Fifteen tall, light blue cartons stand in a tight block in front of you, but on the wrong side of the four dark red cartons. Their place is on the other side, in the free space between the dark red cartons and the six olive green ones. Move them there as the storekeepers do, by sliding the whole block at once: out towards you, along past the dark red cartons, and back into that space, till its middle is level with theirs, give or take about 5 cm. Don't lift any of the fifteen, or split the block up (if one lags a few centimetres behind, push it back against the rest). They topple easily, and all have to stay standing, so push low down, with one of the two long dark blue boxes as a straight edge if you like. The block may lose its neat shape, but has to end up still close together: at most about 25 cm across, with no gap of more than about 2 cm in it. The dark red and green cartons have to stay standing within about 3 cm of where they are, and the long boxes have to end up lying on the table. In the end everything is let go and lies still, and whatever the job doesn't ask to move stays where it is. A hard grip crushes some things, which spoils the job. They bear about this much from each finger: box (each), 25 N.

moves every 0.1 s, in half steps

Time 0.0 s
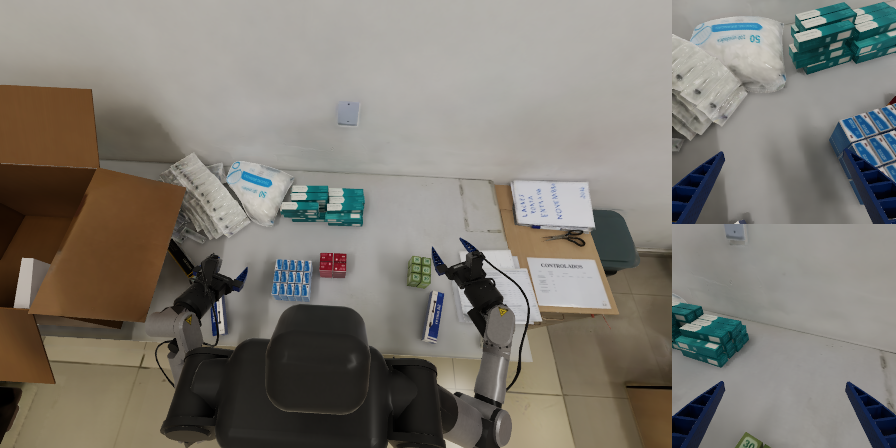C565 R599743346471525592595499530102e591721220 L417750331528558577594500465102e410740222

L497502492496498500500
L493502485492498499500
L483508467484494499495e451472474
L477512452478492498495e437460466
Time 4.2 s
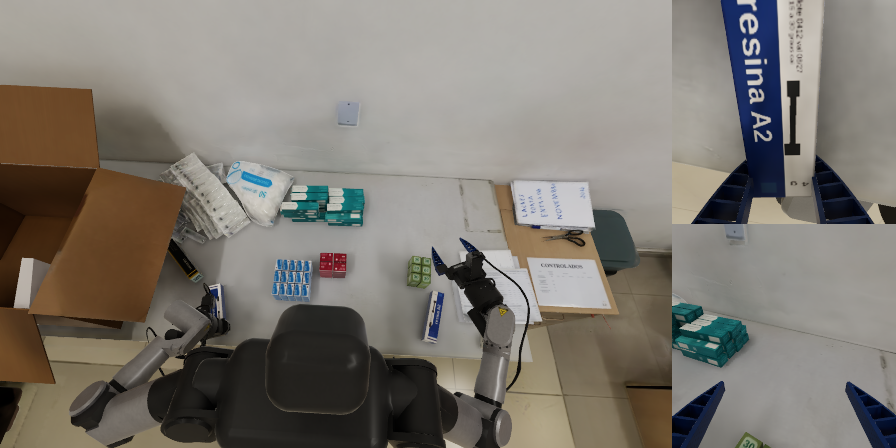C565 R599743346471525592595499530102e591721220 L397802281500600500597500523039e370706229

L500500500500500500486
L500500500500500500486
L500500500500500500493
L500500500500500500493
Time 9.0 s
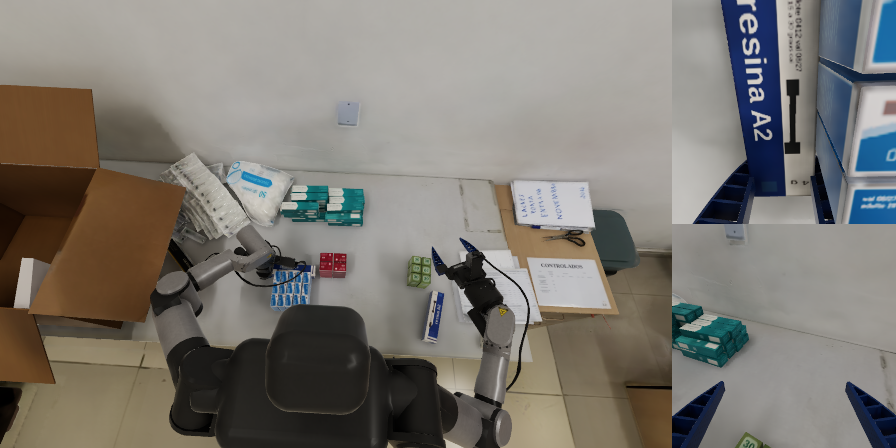C565 R599743346471525592595499530102e591721220 L439800339500600500494500400038e397708294

L494504438
L496504440
L495504444e471482487
L493504450e475480490
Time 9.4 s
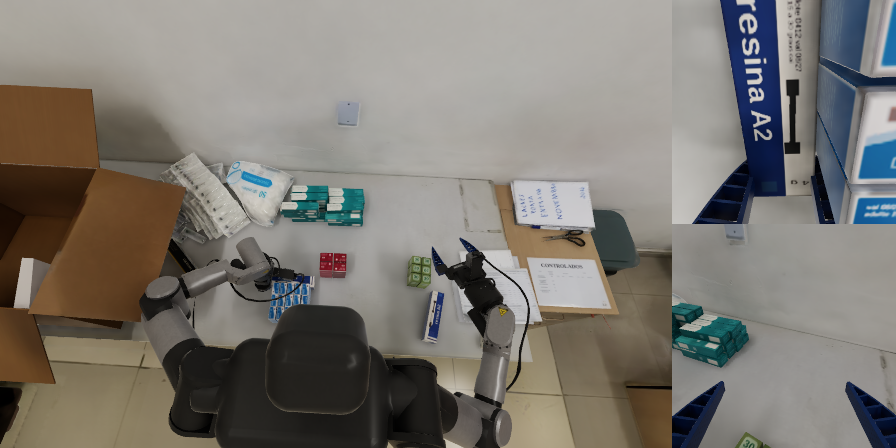C565 R599743346471525592595499530102e591721220 L439800329500600500494500400039e392707291

L495502466
L498502478
L480500504500502500490
L462498528500506500490
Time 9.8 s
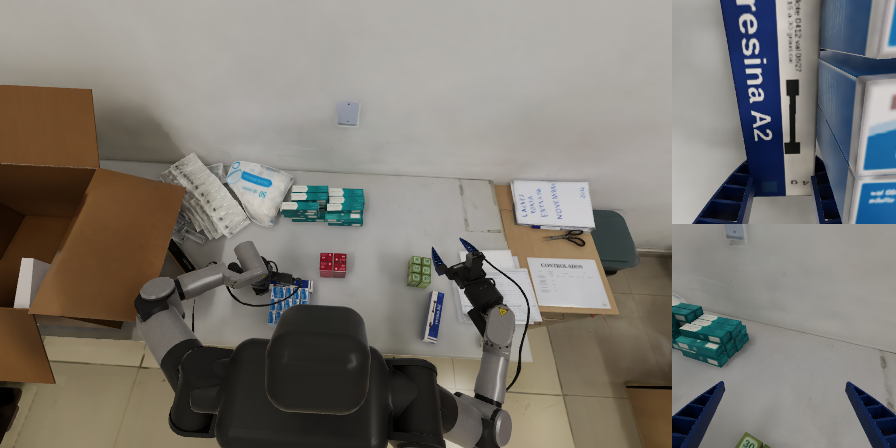C565 R599743346471525592595499530102e591721220 L437800326500600500492500400039e389705290

L437492554500514500490
L426486573500522500490
L415484584502528500490
L417482584502534500490
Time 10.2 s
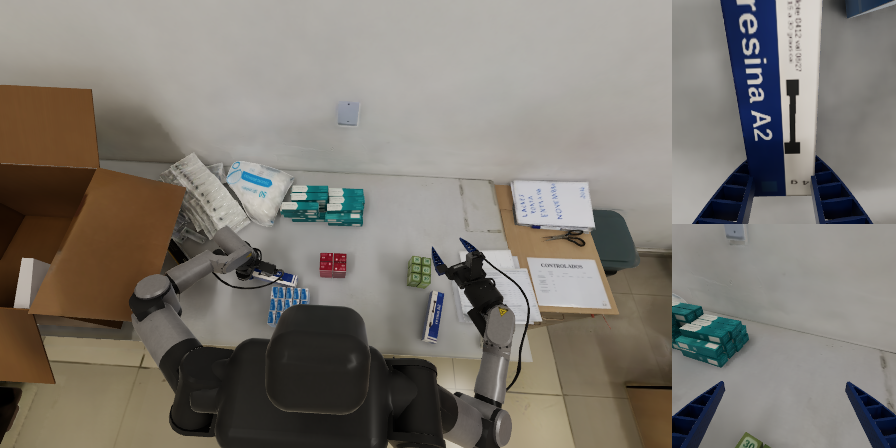C565 R599743346471525592595499530102e591721220 L420798341500600499470499404039e389701291

L421482578502540500490
L434484570502546500490
L458488546502554500490
L479492528500560500490
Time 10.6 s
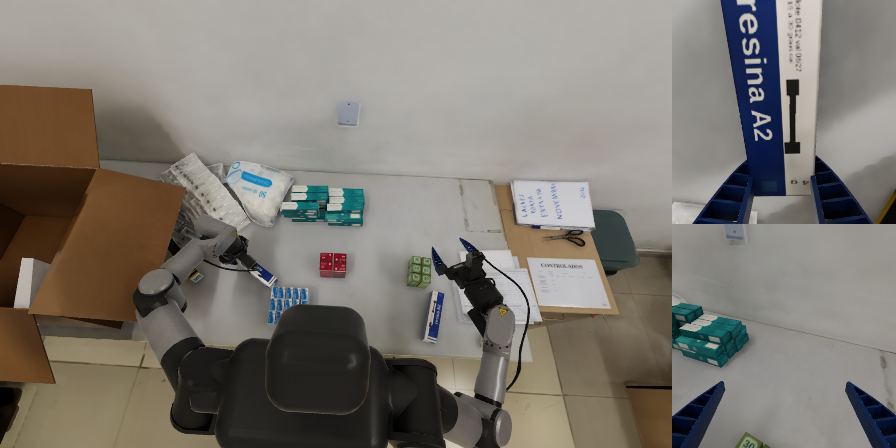C565 R599743346471525592595499530102e591721220 L408795352500600500435500424039e391699294

L506498499500564500490
L526502479500562500490
L546512454498560500490
L557516440500556500490
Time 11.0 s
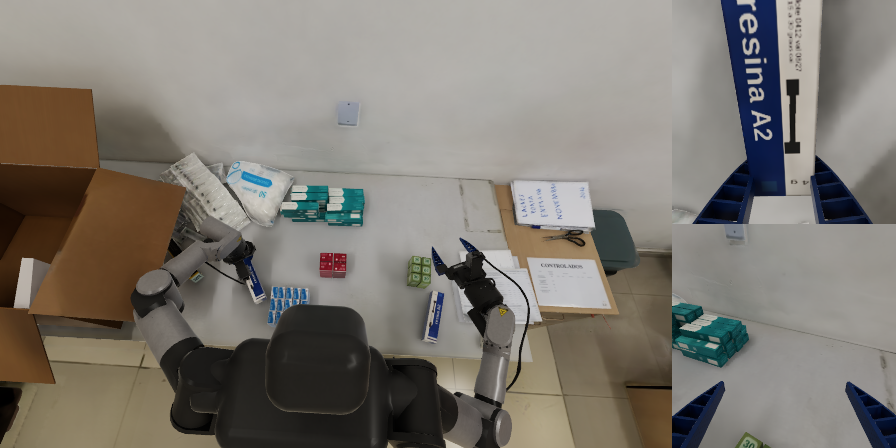C565 R599743346471525592595499530102e591721220 L415796348500600500408500460039e390699293

L568518429500552500490
L571518425498548500490
L574516427498542500490
L568516431500538500490
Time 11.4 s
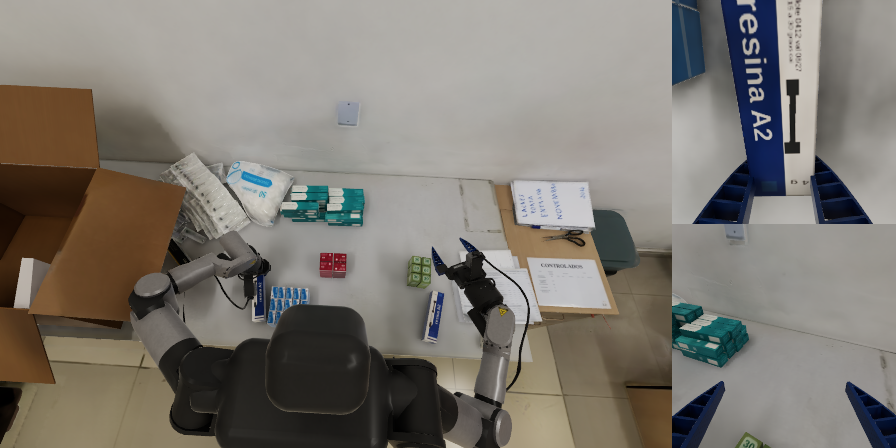C565 R599743346471525592595499530102e591721220 L430799334500600501400500493039e388700291

L557512442498530500490e503522492
L542510452498522500490e505522493
L528500477500512498490
L515496491
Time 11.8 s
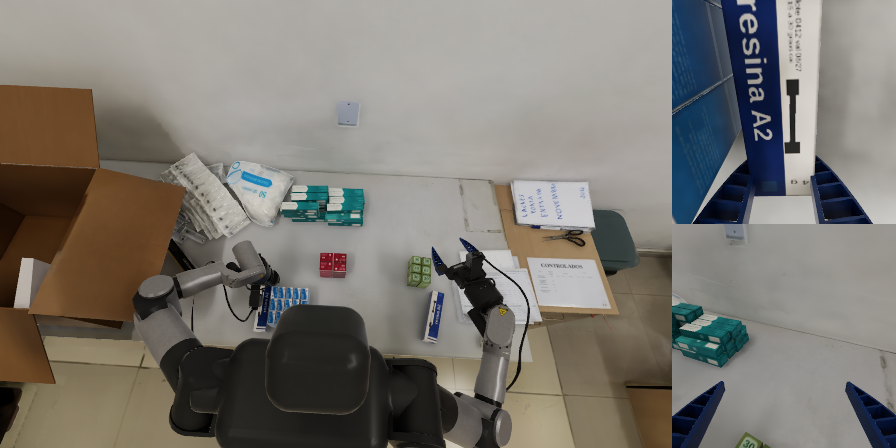C565 R599743346471525592595499530102e591721220 L437800326500600500400500506039e389703291

L518494496
L528492497500498500490
L538494498
L544498498
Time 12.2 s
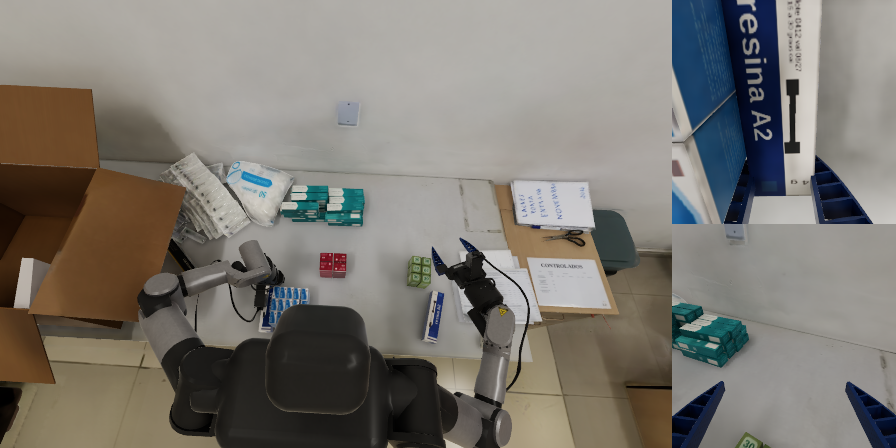C565 R599743346471525592595499530102e591721220 L441799326499600500400499505039e391703292

L556500497
L562500496
L566498496
L564500496e545502528
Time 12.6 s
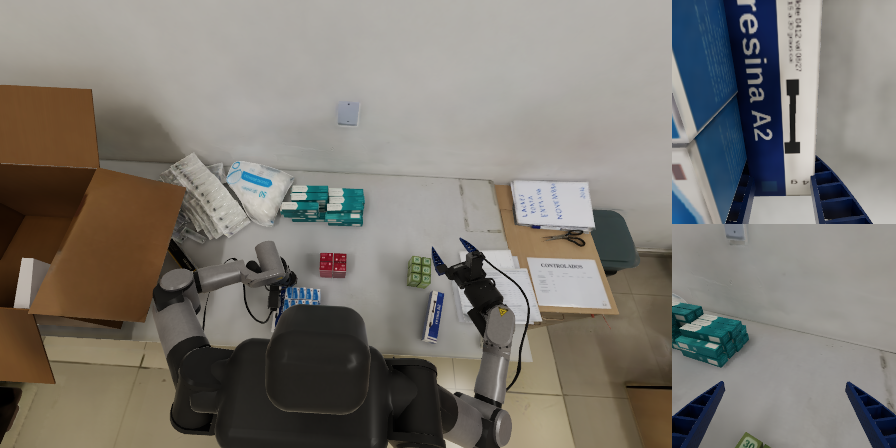C565 R599743346471525592595499530102e591721220 L455799325499600500400499505039e400707296

L566500498e549498528
L566498498
L566498496
L564500496
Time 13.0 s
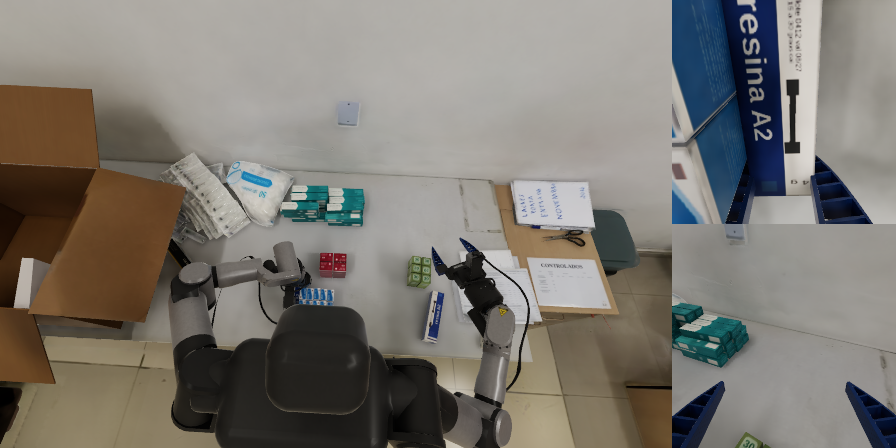C565 R599743346471525592595499530102e591721220 L468799324499600500400499505039e410708301

L564500498500500498490
L566500498500500496490e550494517
L566500496499498494490e548490518
L564500498501500494490
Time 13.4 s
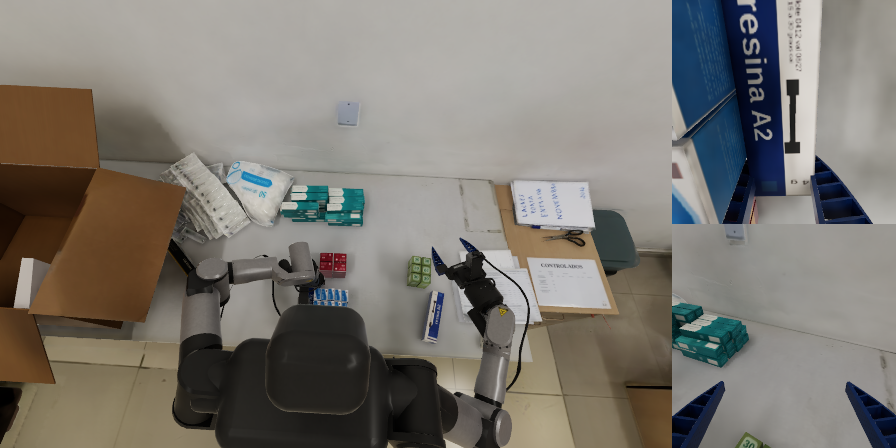C565 R599743346471525592595499530102e591721220 L481799324502600499400502504039e420708304

L564502496501500494490
L564500496499500492490
L566500496499500492490
L566500498499500492490
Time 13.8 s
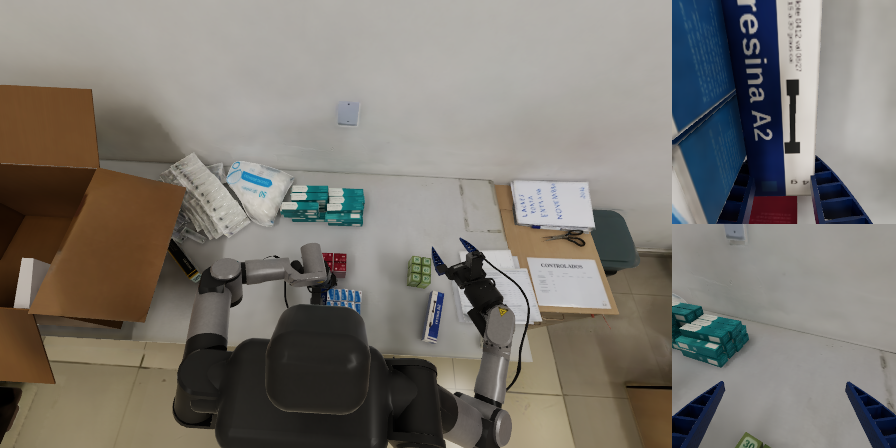C565 R599743346471525592595499530102e591721220 L492799323506600499400506505039e428709304

L568498496499500492490
L566498498501500492490
L568498496501500492490
L564498496
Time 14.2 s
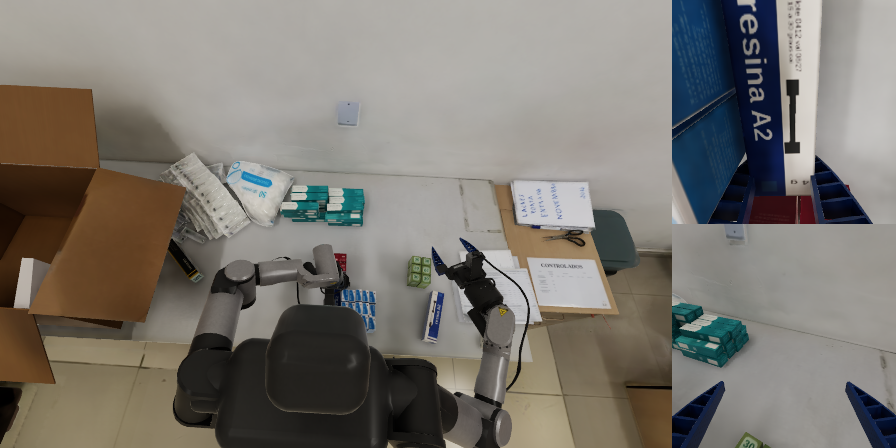C565 R599743346471525592595499530102e591721220 L506800322511599499401511505039e438711303

L556498499e550492497
L548498498
L528498499
L520500498500500498490
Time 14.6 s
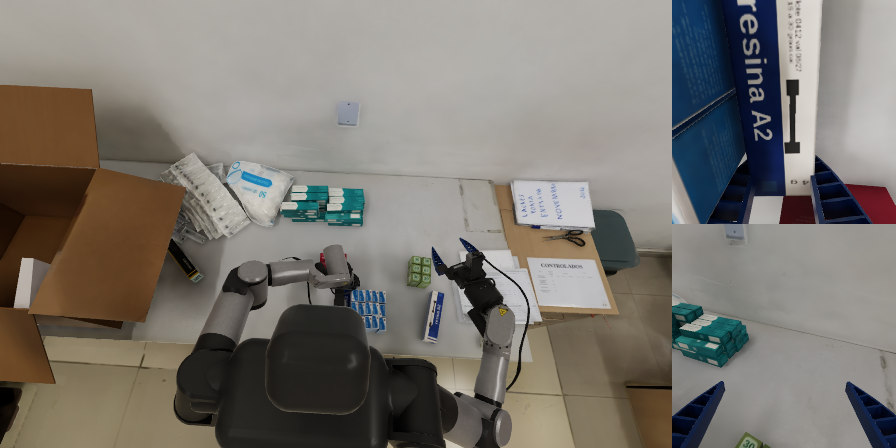C565 R599743346471525592595499530102e591721220 L514800322512599500401512505039e446710302

L510500499
L506498497
L504498500
L504498500
hold
L504498500
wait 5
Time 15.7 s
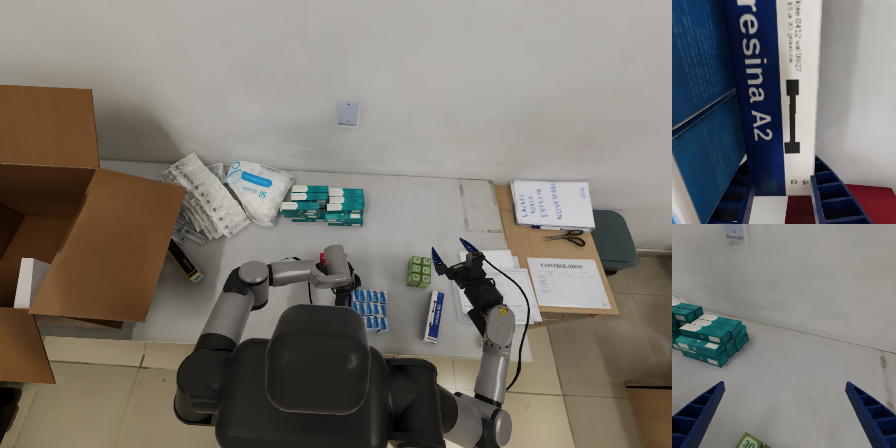C565 R599743346471525592595499530102e591721220 L515799322513599500401513504039e446710302

L484500498498492500490
L466498497498486502490
L447498487497480506490
L438498478497474508490
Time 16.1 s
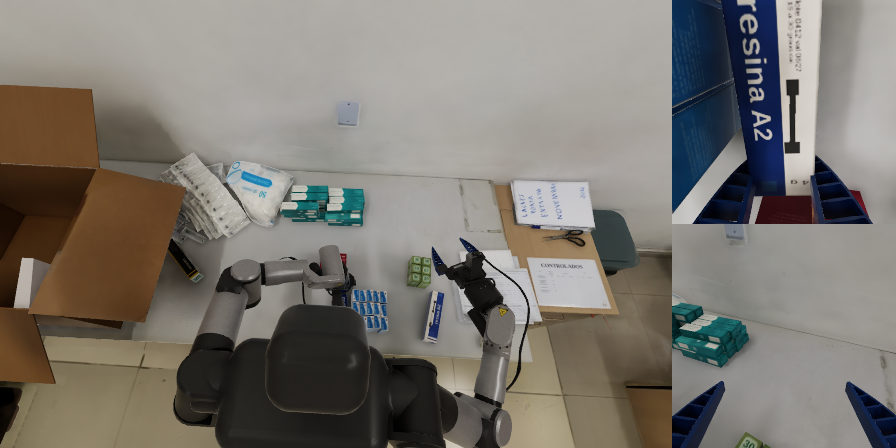C565 R599743346471525592595499530102e591721220 L508798320511599499401511491039e440710303

L440500457499476510490
L446500443499478512490
L459500425497472510490e478492504
L464500419499466510490e486490505
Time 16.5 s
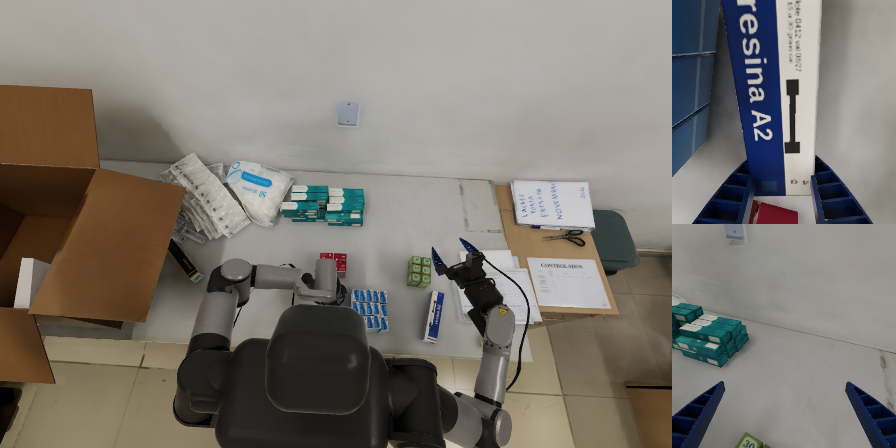C565 R599743346471525592595499530102e591721220 L500798309505600499404505472039e434710304

L474500416499460510490
L482502413499452506490
L496506410498444504490
L504508411498438502490e525518488
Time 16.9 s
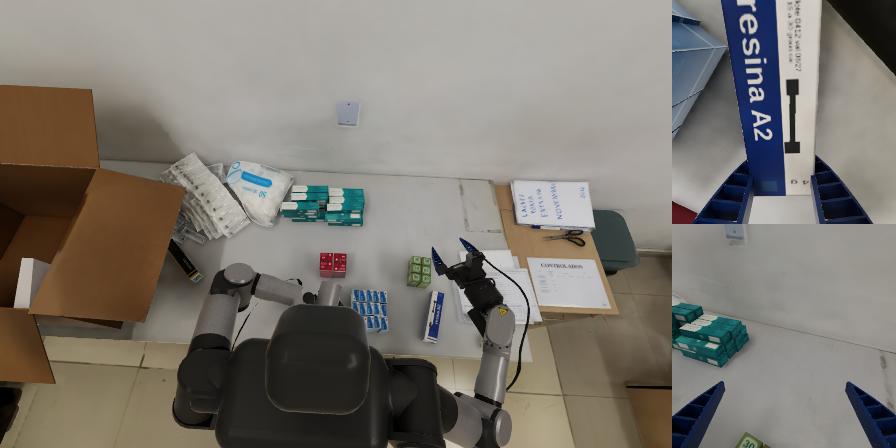C565 R599743346471525592595499530102e591721220 L497798290500600500426500432039e435714301

L516510418500434500490e533514489
L520510432500432502490
L527510441498432500490
L533510449498434500490
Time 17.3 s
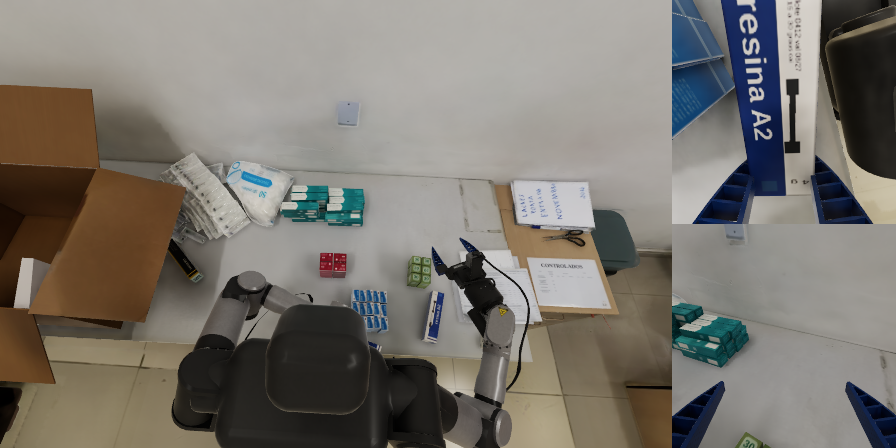C565 R599743346471525592595499530102e591721220 L503799276501600500470500404039e442719297

L531508465500446502490e541506486
L526506477500460502490e538494496
L510504499502480502490
L499502506
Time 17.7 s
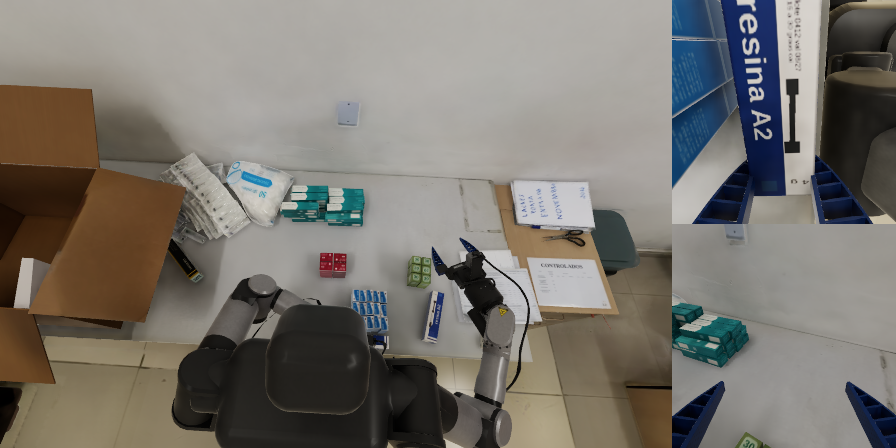C565 R599743346471525592595499530102e591721220 L507800272500600500494500400039e448719296

L496502518e504470522
L497502528e507460528
L496502547
L497502551
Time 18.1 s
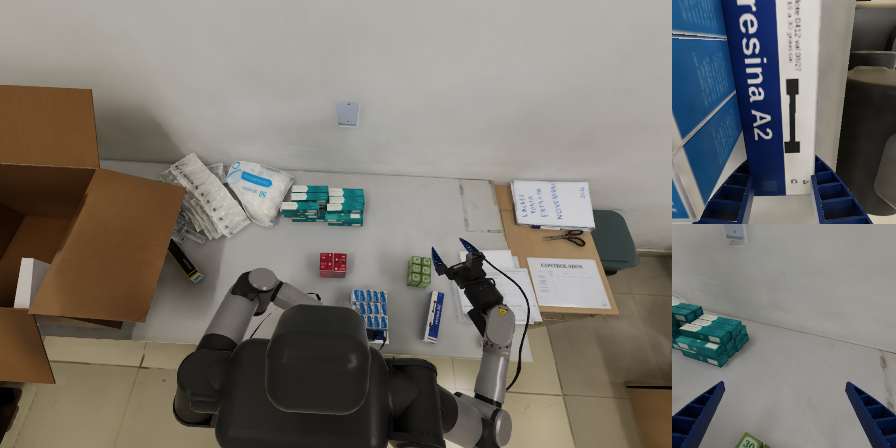C565 R599743346471525592595499530102e591721220 L508800278500600499494499400039e449714299

L499502556
L500502560e502458524
L500502560e506454524
L496500569
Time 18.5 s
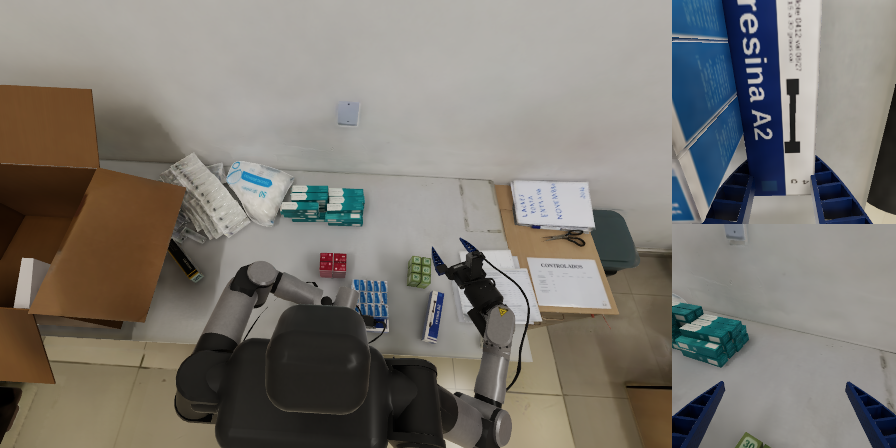C565 R599743346471525592595499530102e591721220 L509800289501600499494499400039e449708303

L496502565
L498500560502496500490
L498500560
L498502562e503480508
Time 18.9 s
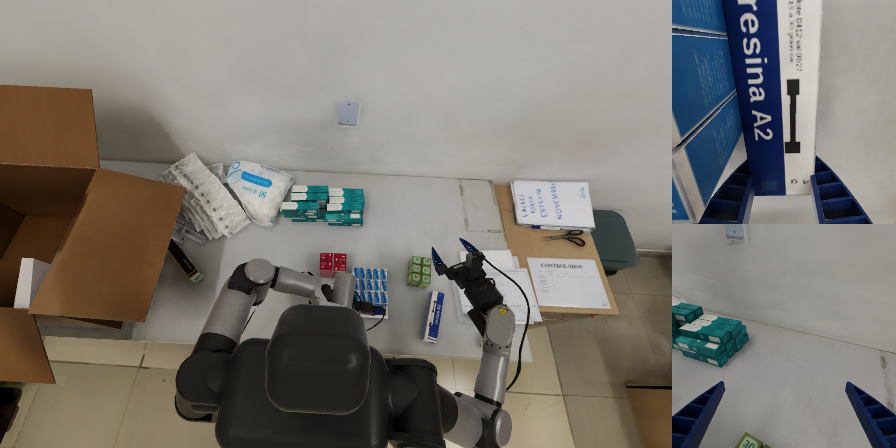C565 R599743346471525592595499530102e591721220 L509800300501600499495499400039e449706304

L500502562e507480507
L496500565
L497502553
L500500546
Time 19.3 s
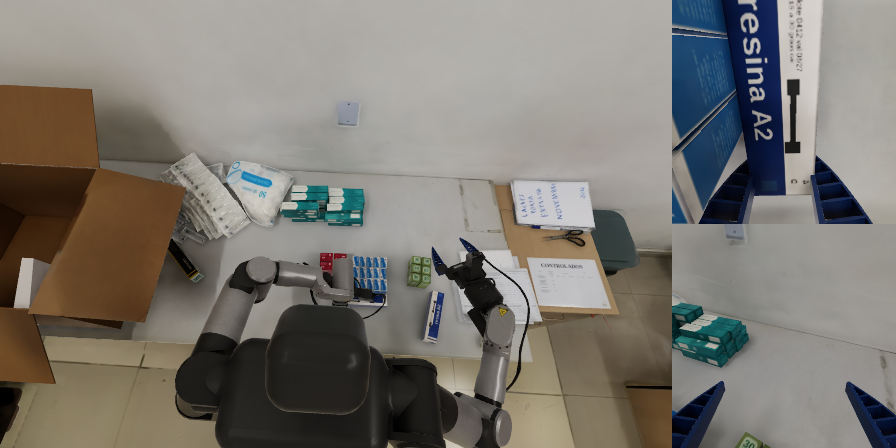C565 R599743346471525592595499530102e591721220 L509800310501600500495500400039e450704304

L499500532
L498500522
L497500512
L497500506
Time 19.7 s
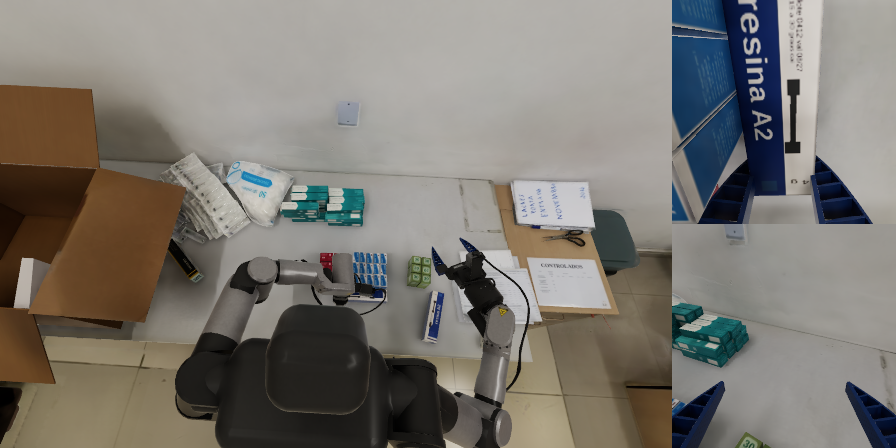C565 R599743346471525592595499530102e591721220 L510800314501600500495500400039e451704304

L496500504
L496500504
L496500504
L496500504
L496500502
L498502502
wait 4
L499500492
L499500486
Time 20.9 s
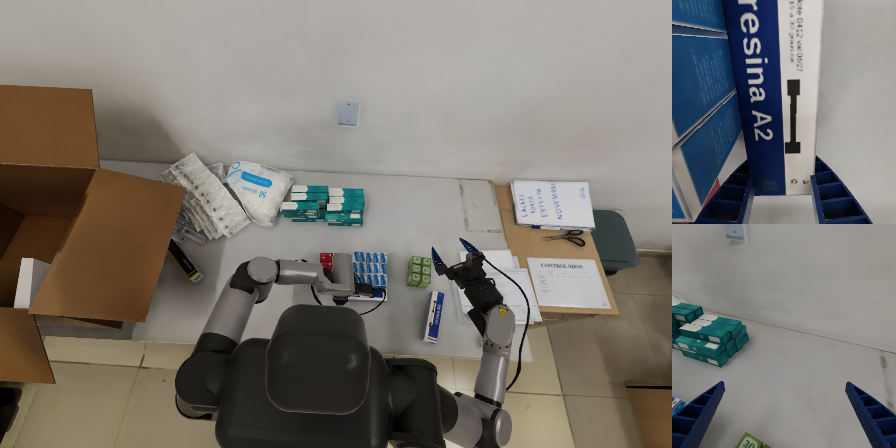C565 R599743346471525592595499530102e591721220 L509800314501600500496500400039e451704304

L497504470
L496508458
L496508460
L497506472
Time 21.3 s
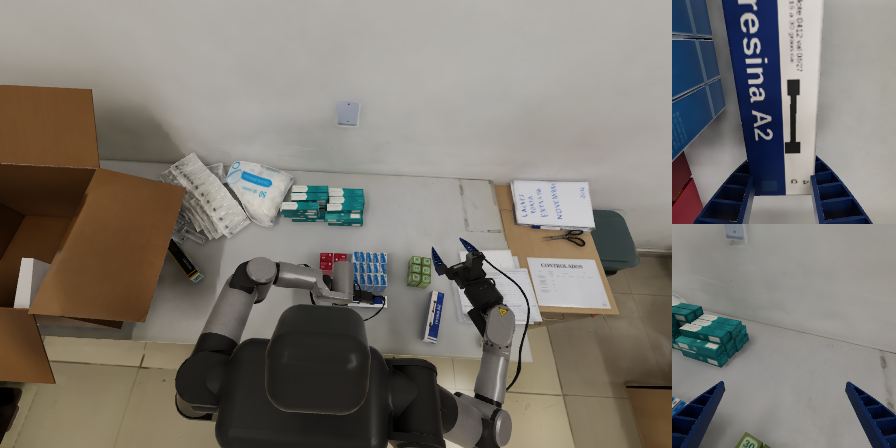C565 R599743346471525592595499530102e591721220 L509801309501600500496501400039e450704304

L499504486498500498528
L499502492498500498528
L500500496498500500518
L502500496
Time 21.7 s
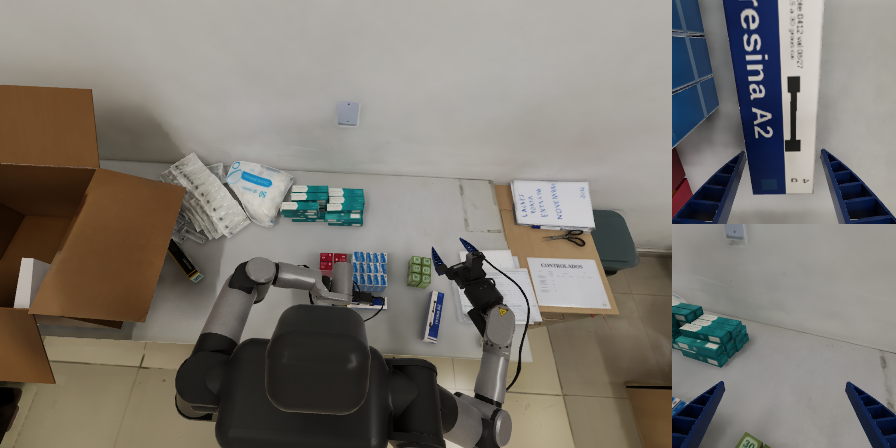C565 R599743346471525592595499530102e591721220 L509802308501600500496500400064e449704304

L502500496
L502500496
L502500496
L502486496
L502474496
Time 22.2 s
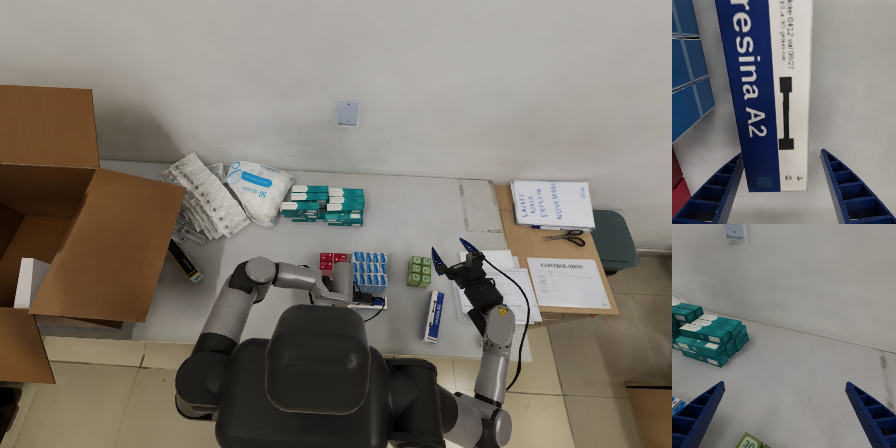C565 R599743346471525592595499530102e591721220 L509800307501600499496499400064e449703305

L500448504
L500430504
L489424507
L476430506e472436523
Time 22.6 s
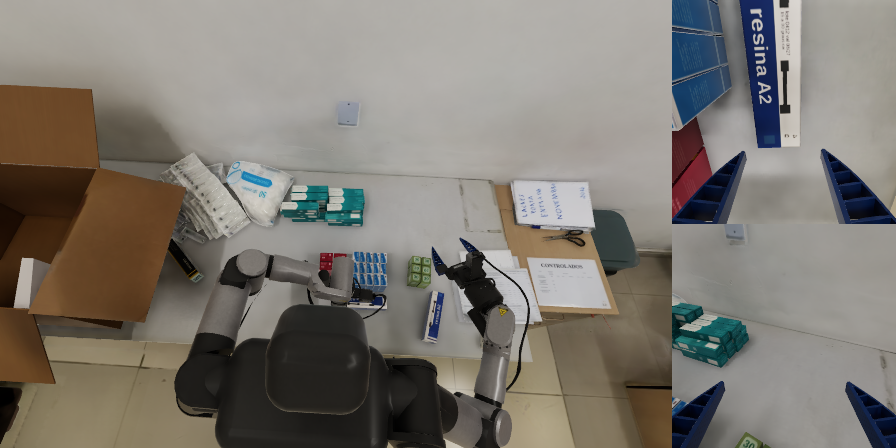C565 R599743346471525592595499530102e591721220 L507787306501600498496499400064e445696308

L457438508e458432522
L443444511
L427456509
L422460507
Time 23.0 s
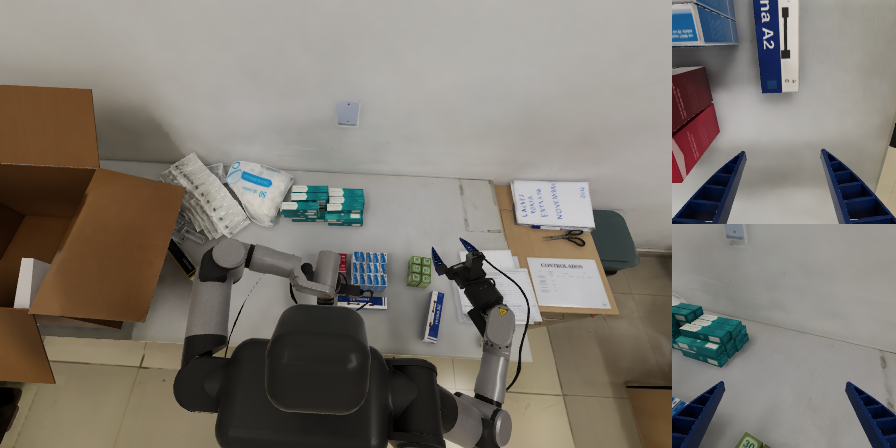C565 R599743346471525592595499530102e591721220 L494776308501600499495499400064e433685311

L414470506
L408476507e415456494
L416488506e425460489
L424494507
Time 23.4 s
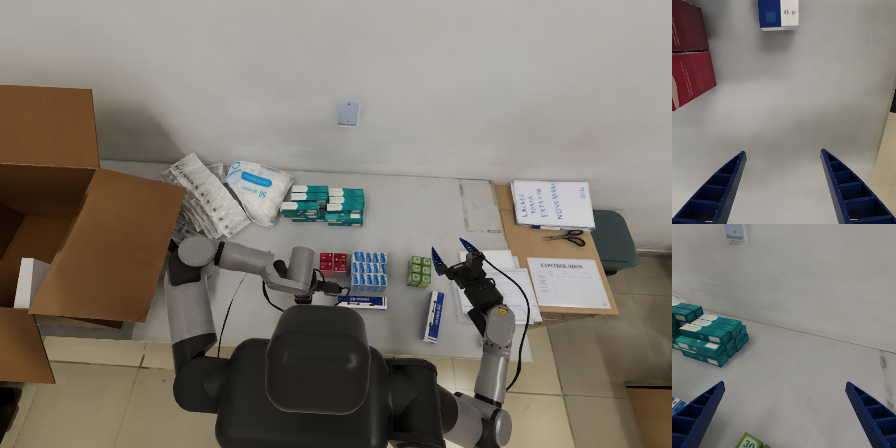C565 R599743346471525592595499530102e591721220 L479772309501600499496499400064e418678310

L448498503
L466500503
L486500501
L494502501
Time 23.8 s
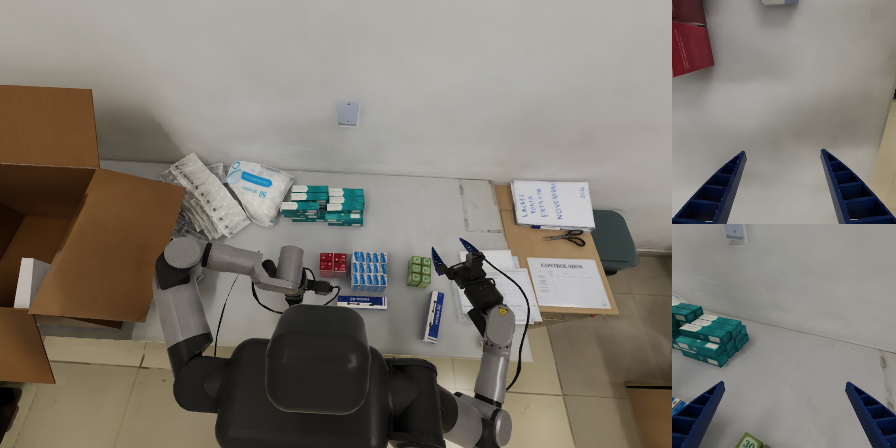C565 R599743346471525592595499530102e591721220 L472771309501600499496499400064e411677309

hold
hold
hold
hold
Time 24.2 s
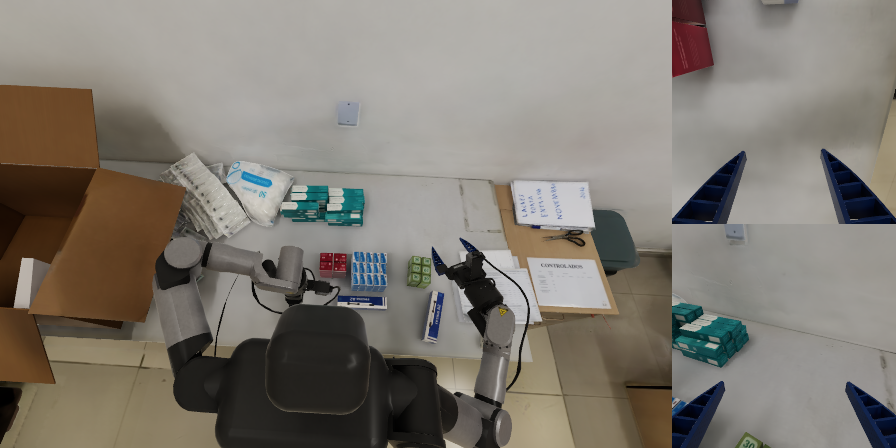C565 R599743346471525592595499530102e591721220 L471772309501600499496499400064e411677309

hold
hold
hold
hold
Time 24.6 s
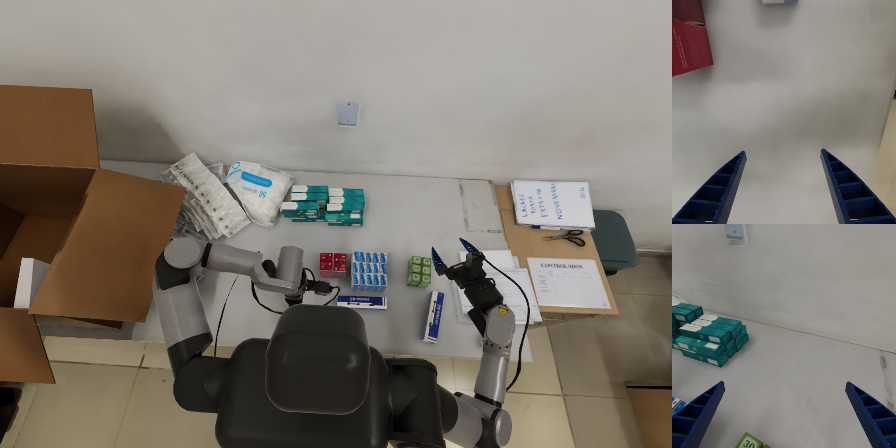C565 R599743346471525592595499530102e591721220 L471772309501600499496499400064e411677308

hold
hold
hold
hold
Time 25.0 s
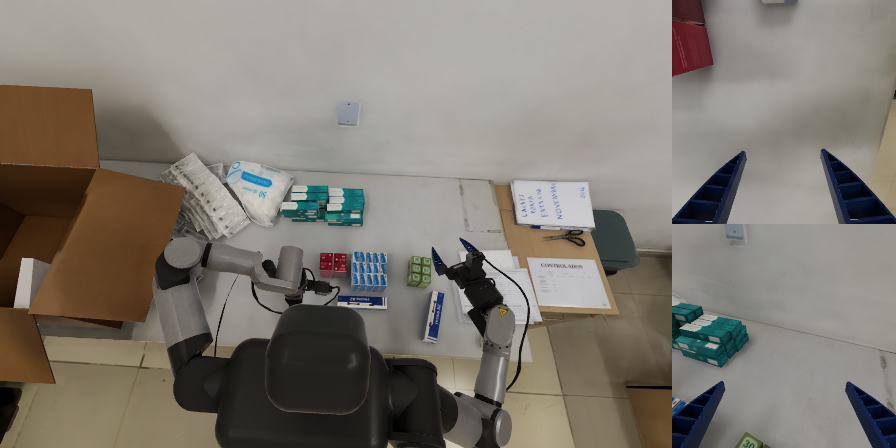C565 R599743346471525592595499530102e591721220 L471772309501600499496499400064e411677308

done
